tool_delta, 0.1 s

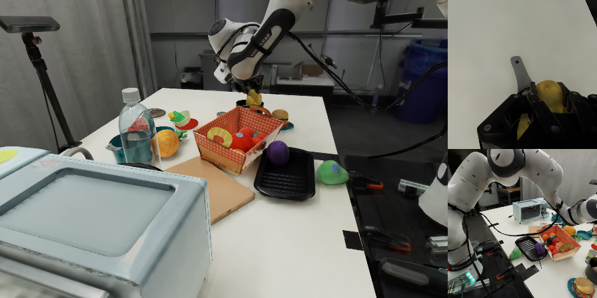R 118 328 1038, 41 77 48, 89 -23 -39, 38. Camera 439, -1 49 87, 100 1 0

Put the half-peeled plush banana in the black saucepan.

R500502498500500500463
